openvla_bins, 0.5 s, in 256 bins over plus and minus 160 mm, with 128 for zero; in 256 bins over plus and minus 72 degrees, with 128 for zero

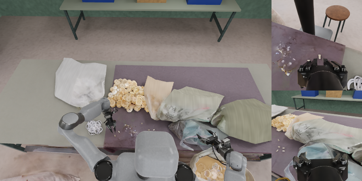R 496 312 1135, -28 -30 91, 93 -31 18, 88. L -192 371 1333, 20 90 39, -94 29 -19, 18. Camera 1350, -1 -55 -84

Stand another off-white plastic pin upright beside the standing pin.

128 128 128 128 128 128 255 129 133 130 128 128 128 50
